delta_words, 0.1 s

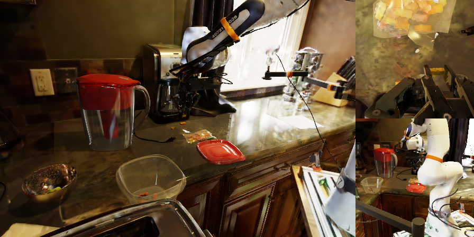R 38 310 811, -8 99 10, -85 -1 -52, 26. Camera 409, 1 38 92, 100 -4 0

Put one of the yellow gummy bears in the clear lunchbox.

R left 4 up 12 near 49 ccw 5 tipright 3 close 26
